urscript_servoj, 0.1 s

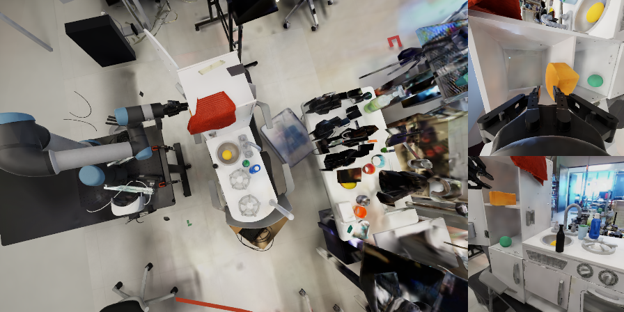R joints -170 -81 119 -196 -91 90, 608 235 340, 92 14 -38, -37 -6 -93, 30. Camera 787 -155 1200, 2 11 -99, 98 -20 0
servoj([-2.9742, -1.4163, 2.0842, -3.4182, -1.5885, 1.5787])
rq_move(166)

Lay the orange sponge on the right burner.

servoj([-2.9715, -1.4973, 2.2317, -3.5412, -1.5912, 1.5795])
